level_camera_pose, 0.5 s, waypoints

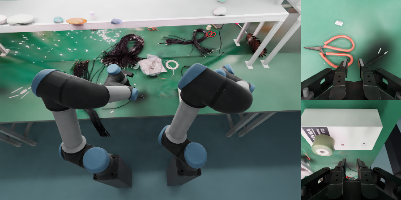R 263 921 661, -71 70 -1, 1 0 -100, 22. L -166 993 713, 24 96 13, 86 -15 -48, 22. Camera 1049, -1 85 53, 100 1 0
R566730415429570499501500400022 L459748428524596513586485452022

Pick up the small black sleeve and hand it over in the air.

L411752412500600500600500502022
